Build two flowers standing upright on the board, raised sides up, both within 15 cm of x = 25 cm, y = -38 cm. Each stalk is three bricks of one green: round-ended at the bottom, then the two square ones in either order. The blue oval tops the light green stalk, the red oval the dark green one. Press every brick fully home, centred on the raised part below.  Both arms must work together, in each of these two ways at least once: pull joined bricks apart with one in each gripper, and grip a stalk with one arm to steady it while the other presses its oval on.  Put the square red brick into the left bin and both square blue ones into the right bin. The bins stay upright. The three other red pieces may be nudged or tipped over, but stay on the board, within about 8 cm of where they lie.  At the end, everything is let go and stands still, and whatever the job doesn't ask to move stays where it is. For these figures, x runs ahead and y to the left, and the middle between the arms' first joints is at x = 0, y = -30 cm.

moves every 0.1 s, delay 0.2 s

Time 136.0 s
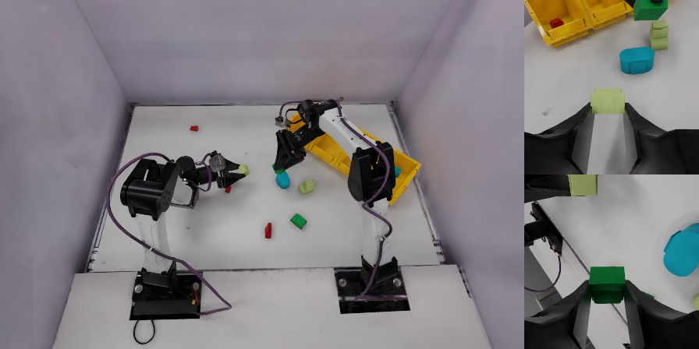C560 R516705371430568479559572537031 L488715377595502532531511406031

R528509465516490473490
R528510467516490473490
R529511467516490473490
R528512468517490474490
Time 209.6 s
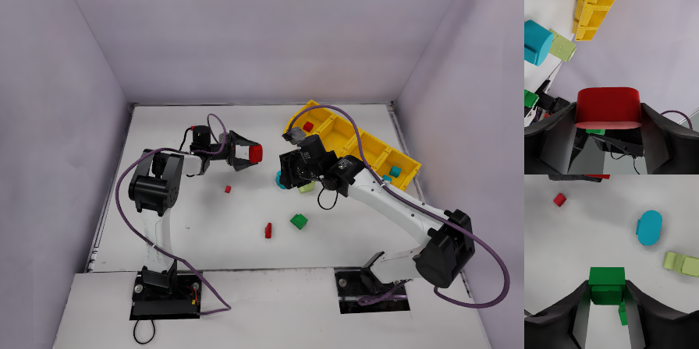C560 R521692355453572550584518552031 L500704386595520522504418557063

R521528472482486476490 L501498500
R521526472482486476490
R520528470482485477490
R519529470482485477490
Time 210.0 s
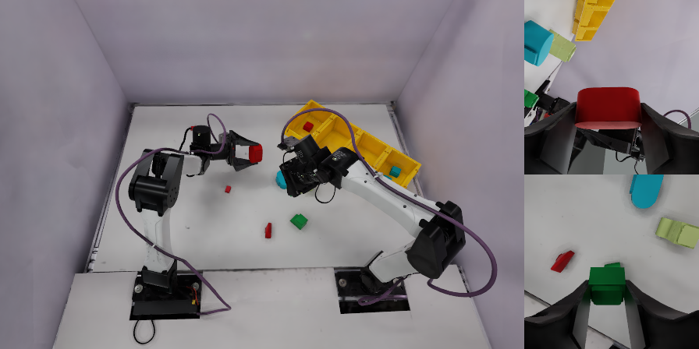C560 R527699349465587534581510557031 L500704387595520522504418557063

R518533472483485477490
R516533477485486479490
R513529482487488482490
R510525488491491487490
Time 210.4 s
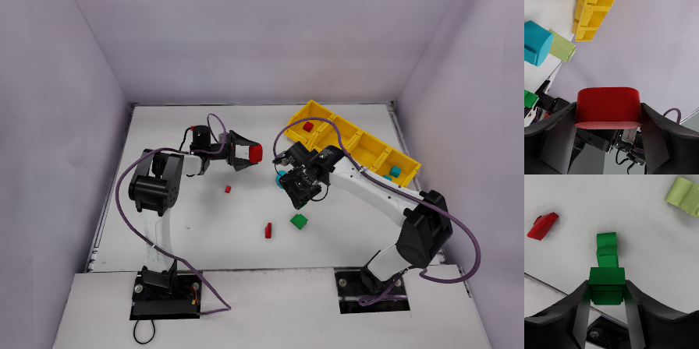C560 R532707341480597516576505565031 L500704387595520522504418557063

R508523492494493490490
R507522494495494492490
R506522495496495492490
R504521497496495493490
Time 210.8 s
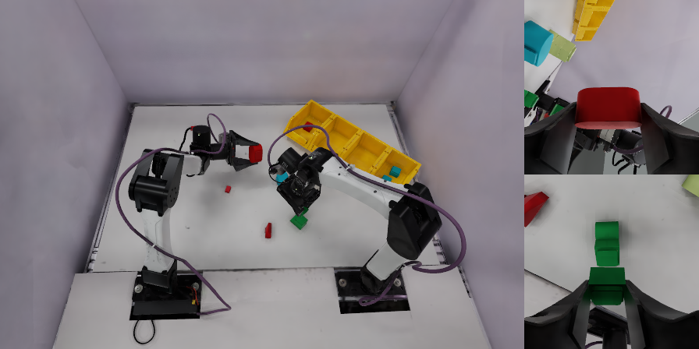C560 R534713338488599508572503569031 L500704387595520522504418557063

R504520497497496493490
R504519497497496494490
R504519496497496494490
R504517497497496494490
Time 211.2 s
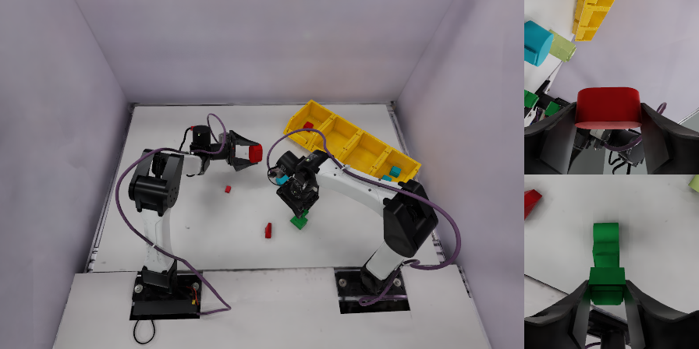C560 R534717337490599507571503570031 L500704387595520522504418557063

R503514497497496494490
R503512497497496494490
R504510497497496495490
R504510497497496495490
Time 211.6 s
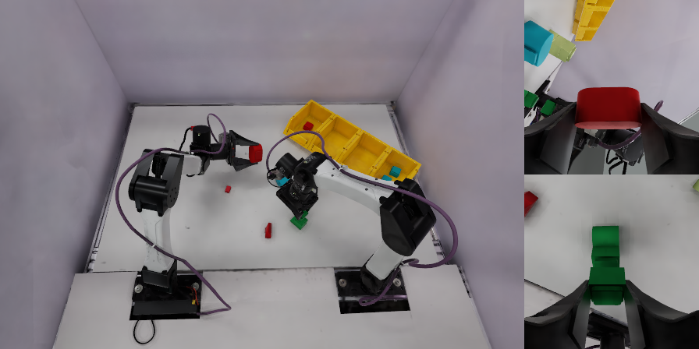C560 R534719337491599506571502570031 L500704387595520522504418557063

R504509497498496495490
R504508497498497495490
R503505497499498496490
R503502498
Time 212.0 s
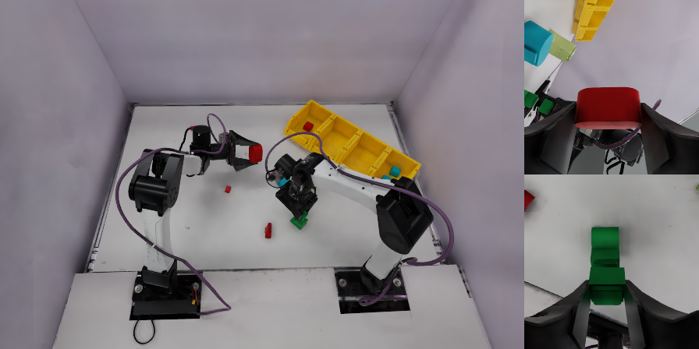C560 R534721337493600505570502572031 L500704387595520522504418557063

R503500498
R502499498
R502500498
hold
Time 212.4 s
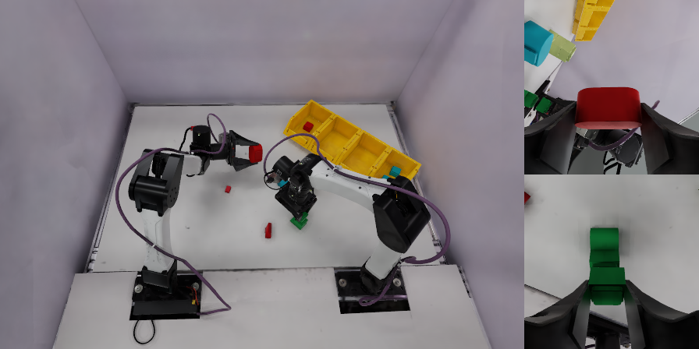C560 R535722337495600505569500573031 L500704387595520522504418557063

R501501496498500499490
R502502493497499498490
R502502493497499498490
R501502495497499499490
R500502497
R500501498
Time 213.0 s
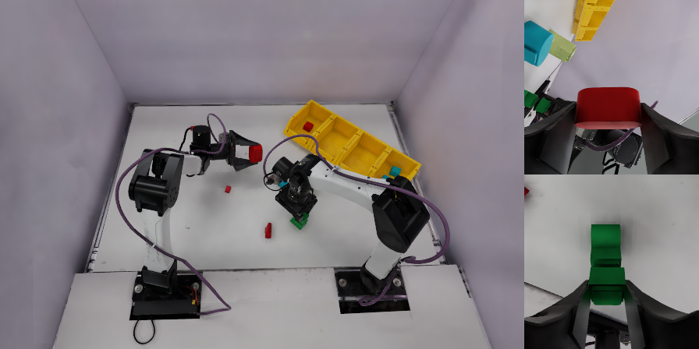C560 R535722336496600503568500573031 L500704387595520522504418557063

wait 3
R498501499
R498500499
R498501500
R498502500500500500490
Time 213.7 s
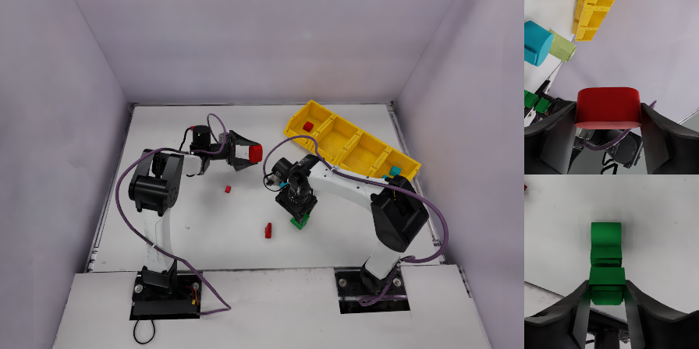C560 R536722335497600502568500574031 L500704387595520522504418557063

R498504499
R499505499499500499490
R499505499
R499506499499500499490
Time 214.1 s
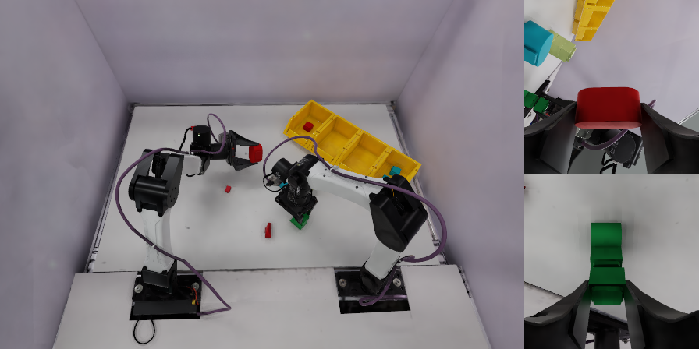C560 R536723335498600502568500574031 L500704387595520522504418557063

R498504500
R498503500
R498503500
R498502500
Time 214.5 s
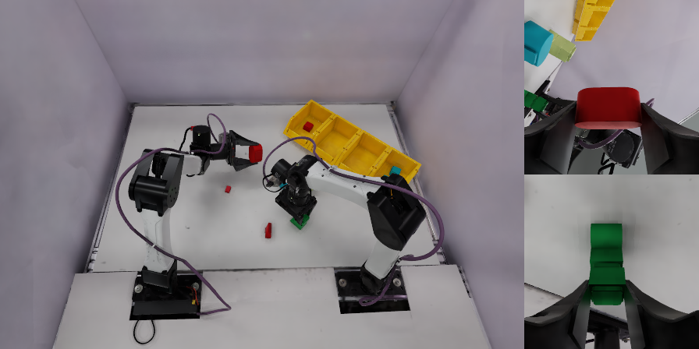C560 R536724335499600501568500574031 L500704387595520522504418557063

R498503500
R498503500
R499503500
R499502499
R499502499
R500502499
R500502499
R500502499
R500502499
R499501500500501501490
R497501502500501503490
R496501502
R496501502
R495501503
R494501503
R492501504
R492500505
R493502504
R494504504500501503490
R494505503501501503490
R495507503501501503490
R496510502501501503490
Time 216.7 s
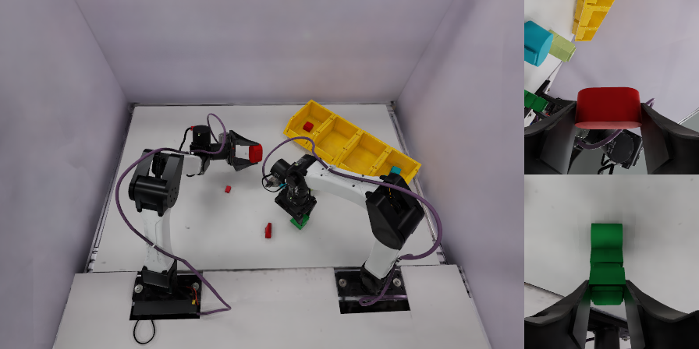C560 R536724335500600500567500574031 L500704387595520522504418557063

R497512502501501503490
R497512502501501503490
R496512502501501503490
R496512502500501503490
R496512502500501503490
R496511502500501503490
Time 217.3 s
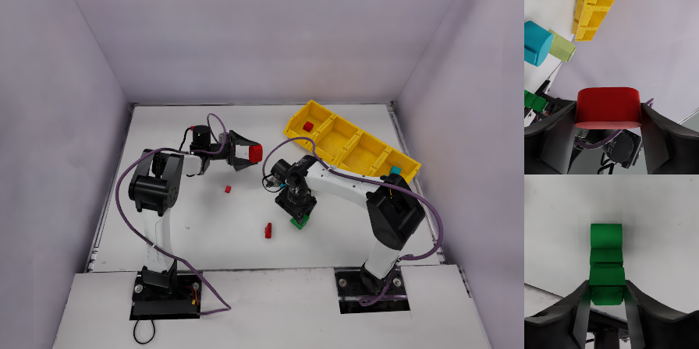C560 R536724335500600500567500574031 L500704387595520522504418557063

R496511502500501503490
R496511502500501503490
R496511502500501503490
R496511502500501503490
R496511502500501503490
R496512502500501503490
R496512502500501503490
R496511502500501503490
R496511502500501503490
R498504501500501501490
R499497500500500500490
R499495500
R499492501
R496492503502501502490
R494491505504502505490
R494492505504502505490
R495492504504502505490
R495491504503502504490
R495491504503502504490
R495491504503502504490
R495491504503501504490
R495492503503501504490
R496492503503501504490
R497492502503501503490
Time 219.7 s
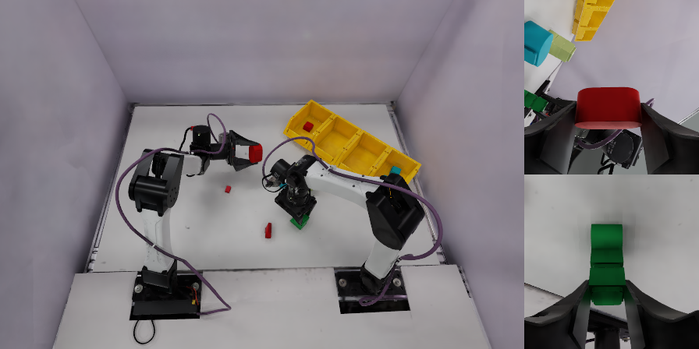C560 R536724335499600501568500574031 L500704387595520522504418557063

R499495501
hold
hold
R501502500
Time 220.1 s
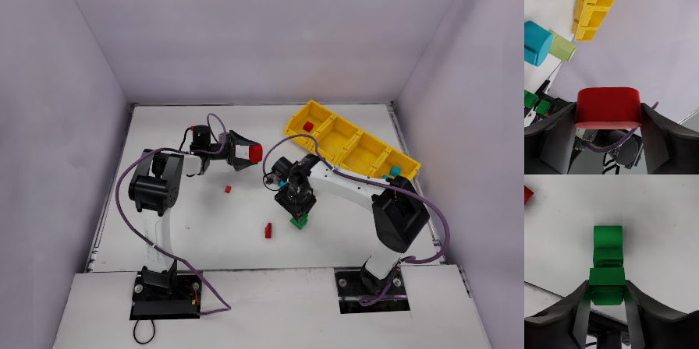C560 R534722336495600504568501573031 L500704387595520522504418557063

R501502500
R501502500
hold
R501502500
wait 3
R503501500499500499490
R504501500498501499490
R504503499
R505504499498501498490
R505506499497501497490
R505507499497501497490
R505508498496501496490
R505507499497501497490
R505506499497501497490
R505506499497501497490
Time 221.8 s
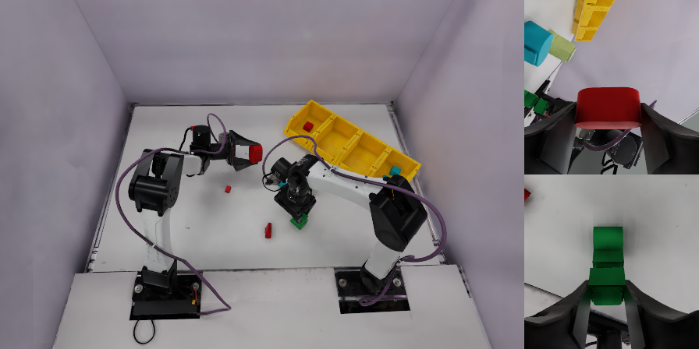C560 R535723336497600502569501573031 L500704387595520522504418557063

R505505499497501497490
R504504499498501498490
R504503500
R503503500
